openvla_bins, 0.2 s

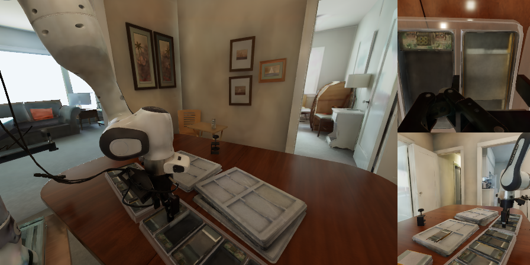R -116 265 528, -1 95 31, -72 -22 65, 73. Camera 438, -2 -96 -29

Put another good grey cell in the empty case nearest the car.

127 117 138 127 140 132 254
